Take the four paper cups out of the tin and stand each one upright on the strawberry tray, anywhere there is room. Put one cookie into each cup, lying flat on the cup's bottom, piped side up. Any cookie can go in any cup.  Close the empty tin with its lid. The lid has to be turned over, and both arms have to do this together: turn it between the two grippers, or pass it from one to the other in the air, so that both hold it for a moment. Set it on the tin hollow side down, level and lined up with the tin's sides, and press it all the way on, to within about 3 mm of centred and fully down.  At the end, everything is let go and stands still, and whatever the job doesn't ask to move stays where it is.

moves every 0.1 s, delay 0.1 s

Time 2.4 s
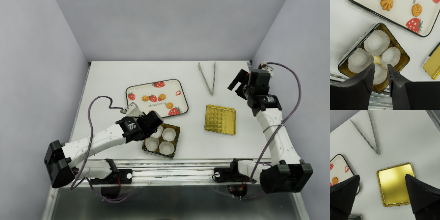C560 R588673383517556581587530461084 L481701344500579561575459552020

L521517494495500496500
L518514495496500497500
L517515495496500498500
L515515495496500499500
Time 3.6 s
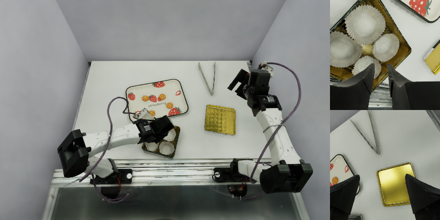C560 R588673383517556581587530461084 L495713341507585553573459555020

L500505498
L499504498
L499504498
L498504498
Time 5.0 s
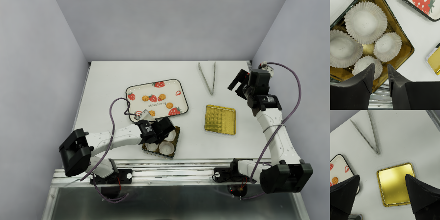C560 R588673383517556581587530461084 L495716340506585552573461556020

L502525503
L507517507502499497500
L507514508502499496500
L506511508502499497500
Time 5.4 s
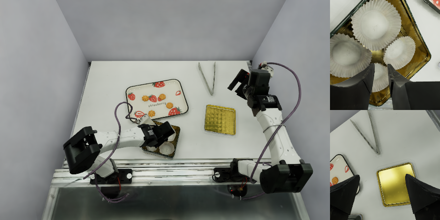C560 R588673383517556581587530461084 L494725339504586550574464556020

L506509508502500497500
L506507507502500497500
L506507507
L505506507
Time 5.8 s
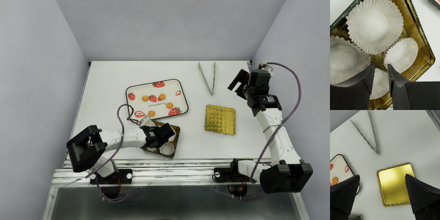C560 R588673383517556581587530461084 L496729339505586551574462556020

L504508506
L501508505
L498508503
L496507502
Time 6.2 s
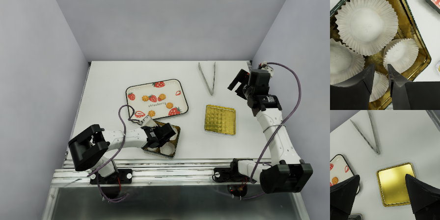C560 R588673383517556581587530461084 L498729341508585553572458555020

L494508501499500503500
L494507501498500503500
L493507500498500503500
L493507500498500504500
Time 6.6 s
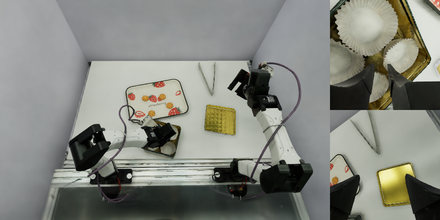C560 R588673383517556581587530461084 L499729341509584553572458555020

L492507499498500504500
L492507499498500504500
L492507499498500504500
L492507498498500504500
L492507498498500504500
L492507498498500504500
L492507498498501504500
L493493497499500503500
L494478496499500501500
L499460501499502503500
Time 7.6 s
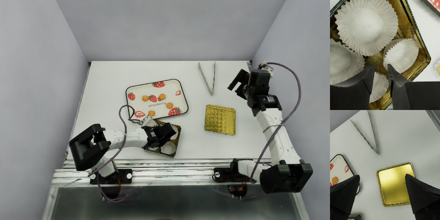C560 R588673383517556581587530461084 L499729342509584553572457555020

L506442506499504503500
L513444509501504499500
L508460506501503498500
L498481499
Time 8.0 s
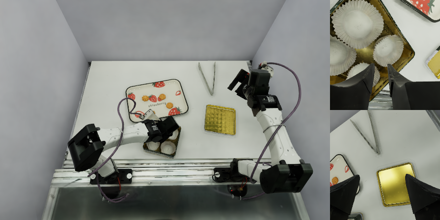C560 R588673383517556581587530461084 L500720343507585552574460555020

L497487497
L501485500
L504484501501502497500
L505484502501501496500
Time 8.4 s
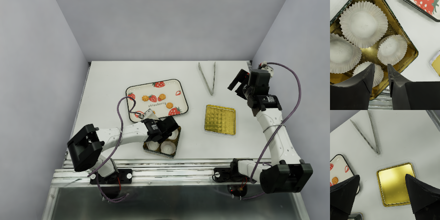C560 R588673383517556581587530461084 L498719342504586551576464555020

L506485503501501496500
L505490502501500497500
L502497501
hold
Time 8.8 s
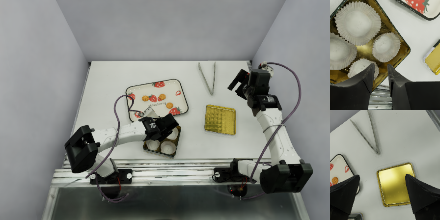C560 R588673383517556581587530461084 L500715343508585551575461554020

L500502500
hold
hold
L500502500
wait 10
L497515500500501500500
L495526500500502500500
L494531500
L496529501
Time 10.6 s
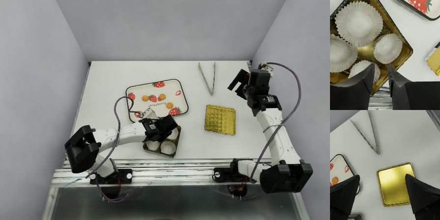C560 R588673383517556581587530461084 L499718343508586551575461554020

L502523504
L503520505501503499500
L501518504
L502515504
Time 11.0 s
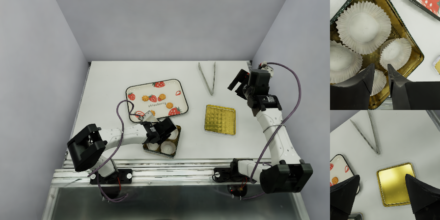C560 R588673383517556581587530461084 L498725343508586551575461553020

L502513503
L503513502
L501514502
L501514502
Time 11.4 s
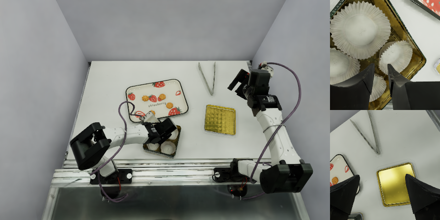C560 R588673383517556581587530461084 L499728344509585552576460552020

L500512501
L499509500
L498507499
L497506499
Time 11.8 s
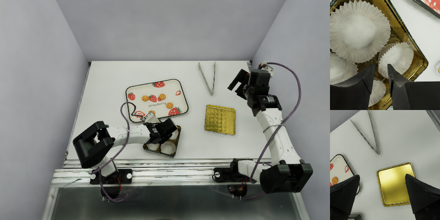C560 R588673383517556581587530461084 L500730345509585552575460552020

L496506498
L496506498
L498503499
hold
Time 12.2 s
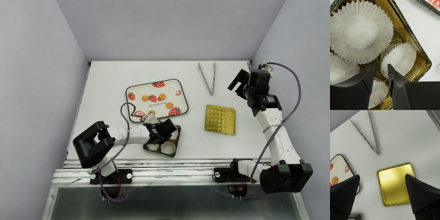C560 R588673383517556581587530461084 L500731345509585551576461552020

hold
hold
L500500500500499500480
L500500500500499500480
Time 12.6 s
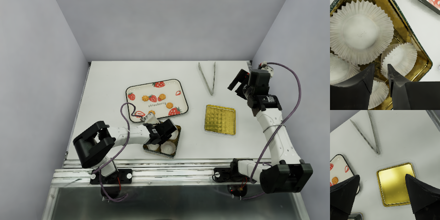C560 R588673383517556581587530461084 L500731345509585551576461551020

L500500501500499500489
hold
hold
hold
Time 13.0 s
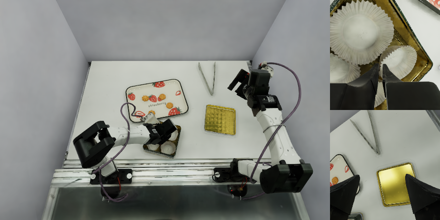C560 R588673383517556581587530461084 L500731345509585551577461551004

L500476500501499497497
L499452500503499495497
L496432499503499495497
L497416499503499494497
L486431508502496497497
L471455514499492501497
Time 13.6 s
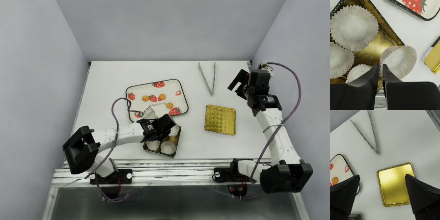C560 R588673383517556581587530461084 L500714345514583554574455550004

L460477519497490505497
L459486522497490504497
L465484525499491502497
L468483528501491499497
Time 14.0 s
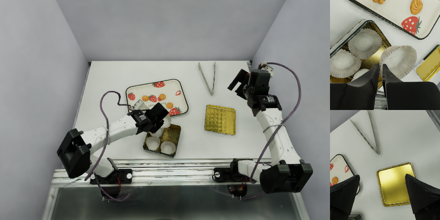C560 R588673383517556581587530461084 L489709353503585553568459561004

L480482520502495498497
L481484521503495498497
L481486523503495498497
L475487530503492497497
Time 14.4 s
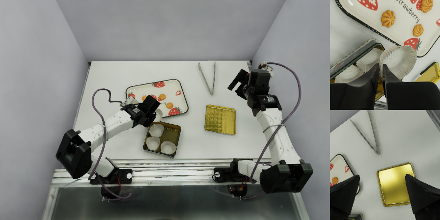C560 R588673383517556581587530461084 L479709360496585552561461569004

L482487526504494497497
L485490528505495497497
L486493530505495497497
L480497536505493497497
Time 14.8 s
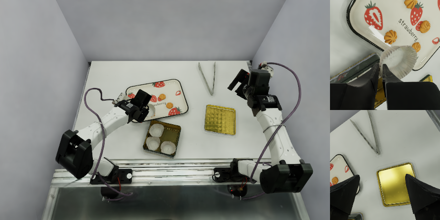C560 R588673383517556581587530461084 L471709365491585551554461574004

L484496530504494498497
L487501528504495498497
L489507528503496499497
L485512533503494499497
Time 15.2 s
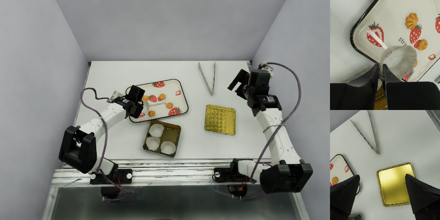C560 R588673383517556581587530461084 L463712373486585550546461580004

L487509527503495499497
L492512522503498499497
L498512517503500499497
L498518514502500499497
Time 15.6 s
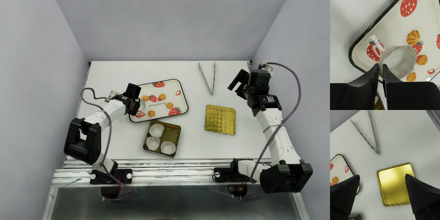C560 R588673383517556581587530461084 L457718379482586548540462583004

L496521510
L497516506501500499497
L500510506
L503507506
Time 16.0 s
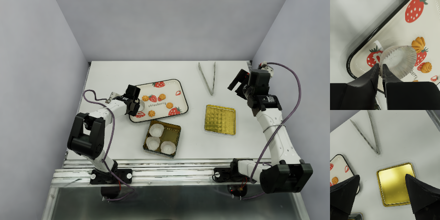C560 R588673383517556581587530461084 L455725382481586547539463584004

L503508504
L502509503
L502509502
L502508502
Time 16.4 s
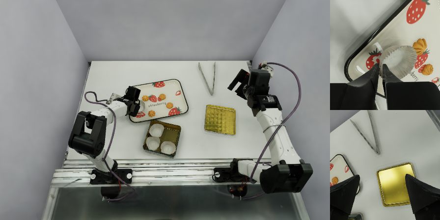C560 R588673383517556581587530461084 L455728382481586548539462584004

L502508502
L502505502
L502502502
L502500502
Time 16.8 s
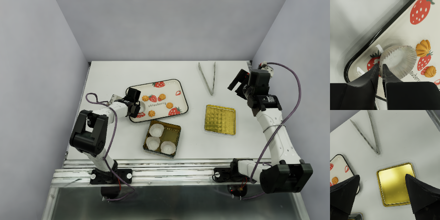C560 R588673383517556581587530461084 L456730383481586548538461584004

L502499502
L501500501
hold
hold
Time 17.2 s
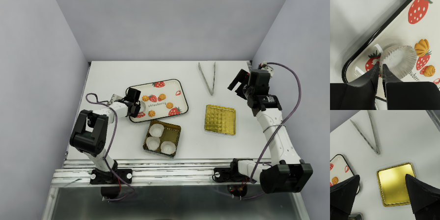C560 R588673383517556581587530461084 L456730383482585549539460583004

hold
hold
hold
L500499500500500500514
L500499500499500501512
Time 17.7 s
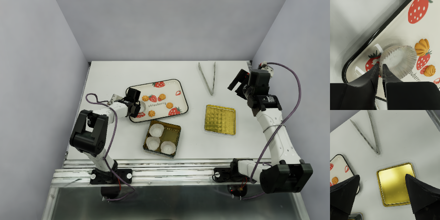C560 R588673383517556581587530461084 L456730383483585549540460583004

L500499500500500501510
hold
hold
hold
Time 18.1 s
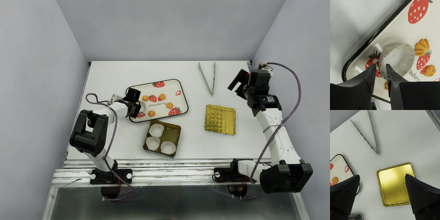C560 R588673383517556581587530461084 L456730383483585549540460583015

L499482497501500500500
L497465495503500499500
L503444494503502500500
L512426498504505501500
L521428500500511504500
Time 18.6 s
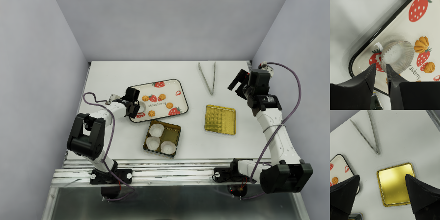C560 R588673383517556581587530461084 L456723381483585549540461583015

L525443495494515508500
L523467487488518512500
L521484485485519515500
L520502485483519516500
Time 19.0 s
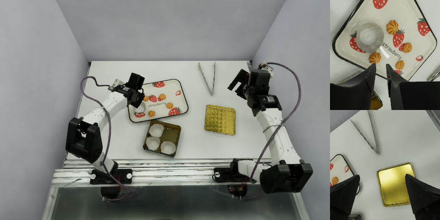C560 R588673383517556581587530461084 L465704384488585552553461576015

L521508486484520516500
L521517489486519515500
L519521492488518514500
L514519495491514511500
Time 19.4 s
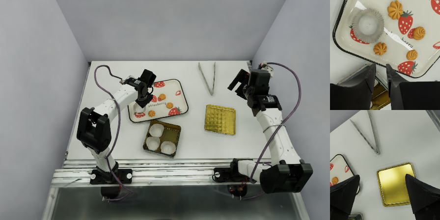C560 R588673383517556581587530461084 L472706382486590542569478569015

L509517497493511509500
L506512499496508507500
L506509500497507506500
L507508501498506505500
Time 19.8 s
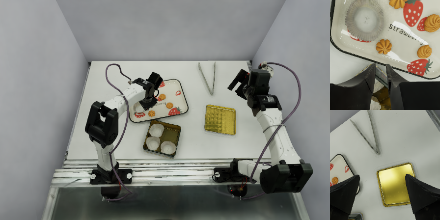C560 R588673383517556581587530461084 L476715380483593534579492561015

L507507502499505504500
L505505502499504504500
L505503503500503503500
L506503504500503503500
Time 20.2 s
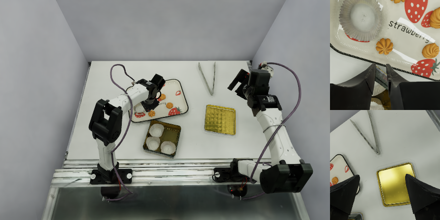C560 R588673383517556581587530461084 L478719380482593531582497557015

L506504503500503503500
L506502503501503503500
L504499503501502502500
L503496504
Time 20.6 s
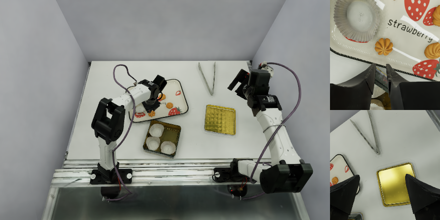C560 R588673383517556581587530461084 L479721380481594529583500556015

L502495505
L502495505
L502495505
L501496504
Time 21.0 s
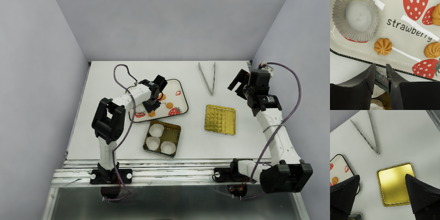C560 R588673383517556581587530461084 L479721380481593530584499555015

hold
hold
L499501498
hold
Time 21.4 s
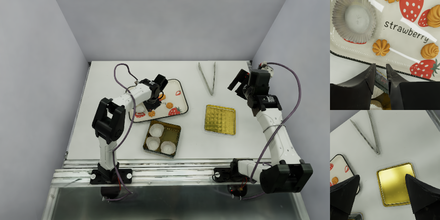C560 R588673383517556581587530461084 L480720381480593532584499555015

hold
hold
L498511502500496500540
L497520505500493500540
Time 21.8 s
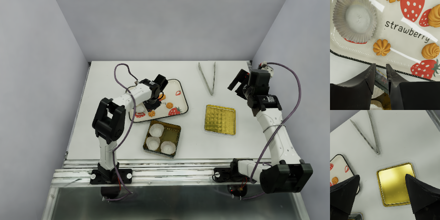C560 R588673383517556581587530461084 L479720381480593531584500555021

L497522505500492500531
L496525506501492499500
L496523506501493499500
L495522505501494499500
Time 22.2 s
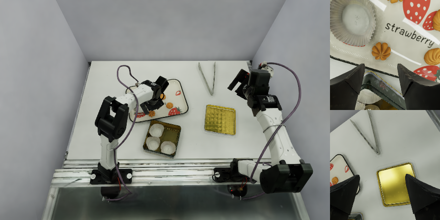C560 R588673383517556581587530461084 L480725382478593530582501557057

L496519504501495499500
L495518503501495499500
L494516503501495499500
L494516503501496499500
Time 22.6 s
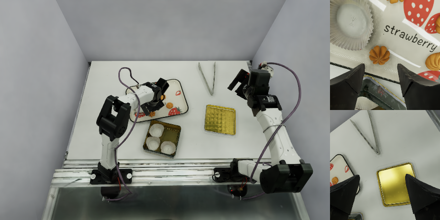C560 R588673383517556581587530461084 L480728382478593530582501558057

L493517503501496499500
L493518502500496499500
L493516502500496499500
L494513502500497499500
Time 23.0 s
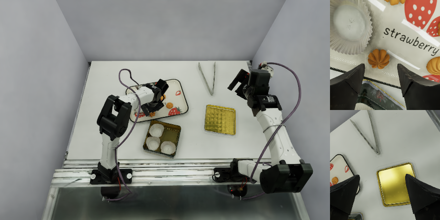C560 R588673383517556581587530461084 L480731383478593530581500559057

L494511501500497499500
L494509500500497499500
L494509499500497499500
L494509499500497500500
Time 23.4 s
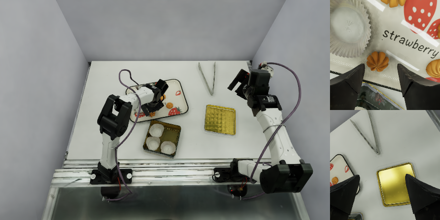C560 R588673383517556581587530461084 L480732384478593531581500559057

L494508499
L495505500
L497503501
L499502500
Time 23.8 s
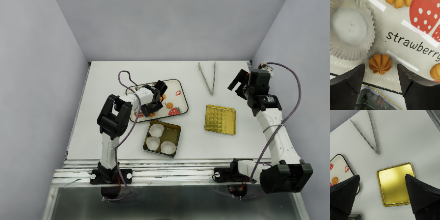C560 R588673383517556581587530461084 L478734383477593530580500560057

hold
hold
hold
L499501499500500500471
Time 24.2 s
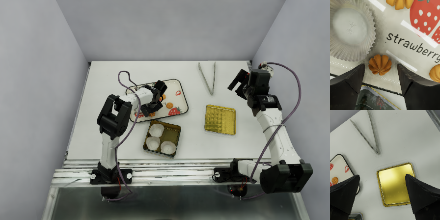C560 R588673383517556581587530461084 L478734383477593530579500561057

L499501499500500500471
L499501499499500500479
L500501498499500500486
L500501498499500500486
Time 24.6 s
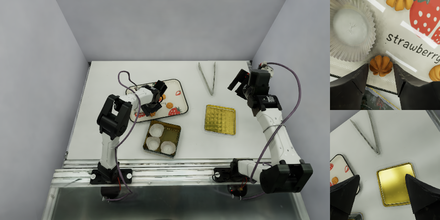C560 R588673383517556581587530461084 L478734384477592531579499561043

L500501498499500500486
L501482500501500499490
L501463501503500498490
L498446502503500497490
L496429505505499496490
L484436513506497496490
L475453515505496497490
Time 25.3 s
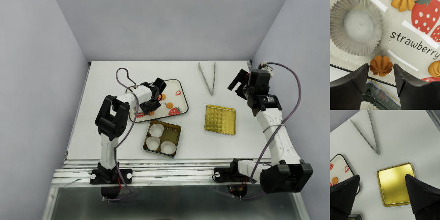C560 R588673383517556581587530461084 L476727384477593530578500562043

L469475511501496499490
L472487508498497500490
L481490506
L487492505499501500490
